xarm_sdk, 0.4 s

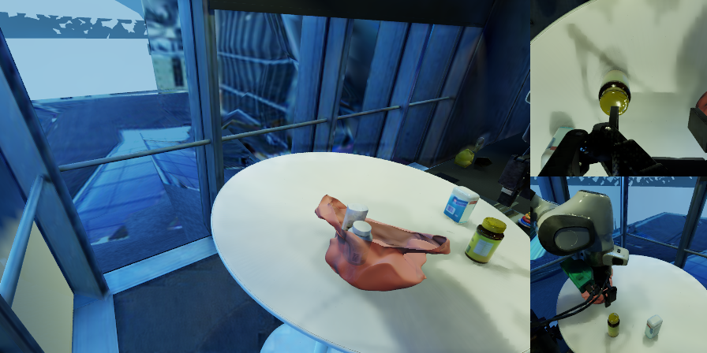R 380 -122 195, 2 -1 -100, 18 98 0, 68. Camera 273 532 458, 75 -47 -47, -52 -86 3
arm.set_servo_cartesian([379.9, -122.0, 194.8, -179.8, 0.9, 169.9])
arm.set_gripper_position(654)

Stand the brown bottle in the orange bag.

arm.set_servo_cartesian([398.4, -166.6, 151.5, -180.0, -0.2, 169.5])
arm.set_gripper_position(645)
